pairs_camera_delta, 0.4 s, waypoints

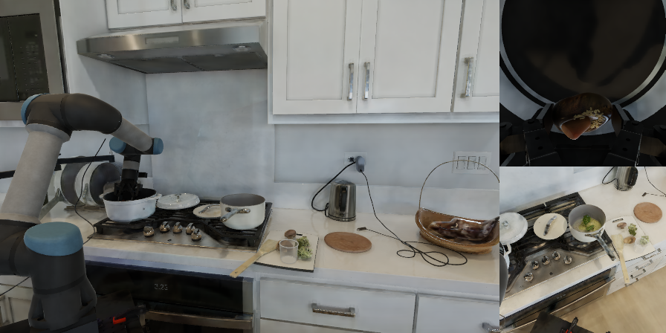R -586 170 1314, -6 98 -19, 98 2 -18, 59. Camera 512, -1 -99 -17

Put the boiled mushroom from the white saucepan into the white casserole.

position x=-1 y=+44 z=-4 rotation rx=-0.4 ry=+0.0 rz=+0.0
